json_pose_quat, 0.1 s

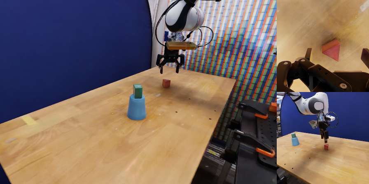R 581 -134 89, -2 0 -100, 67 74 -2, 88. Camera 242 600 330, 54 -73 -41, -79 -61 3
{"arm": {"position": [0.581, -0.134, 0.089], "rotation": [0.010, -0.362, -0.932, 0.005], "gripper": 0.088}}

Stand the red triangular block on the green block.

{"arm": {"position": [0.594, -0.146, 0.080], "rotation": [0.004, -0.357, -0.934, -0.001]}}
